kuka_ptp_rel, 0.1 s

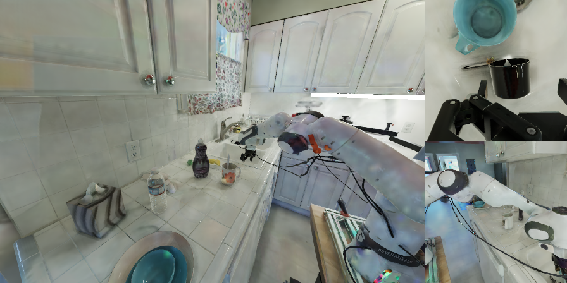R joints -19 63 -37 -71 44 131 149, 568 -549 -72, 13 -11 -98, -53 -85 3, 88. Camera 368 539 489, 41 -85 -33, -90 -44 2

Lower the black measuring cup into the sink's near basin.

PTP_REL {A1 0.76, A2 -1.83, A3 -1.60, A4 0.24, A5 -0.44, A6 -2.46, A7 0.24}
